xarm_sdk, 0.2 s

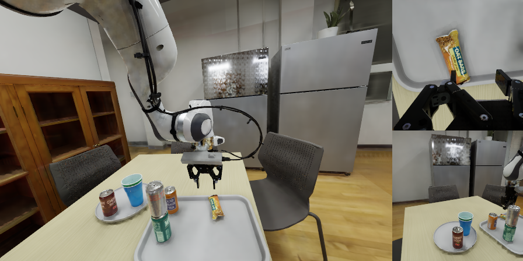R 588 -156 119, -1 2 -100, -10 100 2, 61. Camera 87 -302 482, 92 30 -24, 29 -95 -10
arm.set_servo_cartesian([588.4, -155.7, 118.5, 179.1, -0.3, -174.4])
arm.set_gripper_position(598)

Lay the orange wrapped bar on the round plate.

arm.set_servo_cartesian([603.7, -173.9, 107.9, 180.0, -0.1, -165.5])
arm.set_gripper_position(602)
